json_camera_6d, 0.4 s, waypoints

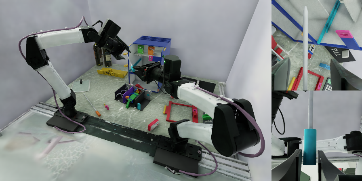R 3 -103 720, -66 -39 64, 2 84 54, 15. L -59 -212 849, 38 -4 92, 65 -70 -30, 46. Camera 627, 0 -82 -58
{"right": {"position": [0.003, -0.103, 0.720], "rotation": [0.749, -0.368, 0.551, 0.017, 0.842, 0.540], "gripper": 0.015}, "left": {"position": [-0.059, -0.212, 0.849], "rotation": [-0.660, -0.713, 0.237, 0.649, -0.700, -0.297], "gripper": 0.046}}

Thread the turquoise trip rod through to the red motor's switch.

{"right": {"position": [0.003, -0.108, 0.718], "rotation": [0.752, -0.374, 0.544, 0.011, 0.831, 0.556], "gripper": 0.000}, "left": {"position": [-0.059, -0.211, 0.849], "rotation": [-0.659, -0.714, 0.237, 0.651, -0.699, -0.295], "gripper": 0.046}}
